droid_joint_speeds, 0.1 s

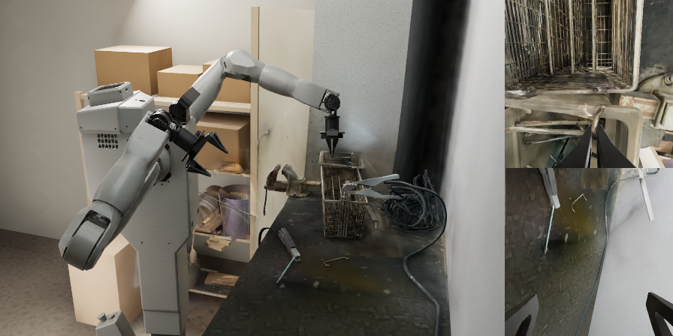R joints 26 -77 -88 152 1 -47 99, 277 -311 352, 80 0 -60, 60 4 80, 89. L joints -38 152 20 -80 69 5 67, 673 265 203, 3 -21 -98, -100 4 -4, 5. Torso joints -185. Base. Head 0 42. Camera 514 -1760 868, -8 94 -34, 100 9 0

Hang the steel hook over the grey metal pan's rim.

[0.00, 0.00, 0.00, 0.00, 0.00, 0.00, 0.00, 0.01, -0.07, -0.03, 0.00, -0.07, -0.03, -0.05, -0.11, 1.00, 0.000, 0.000, 0.000, 0.00, 0.00, 0.00]
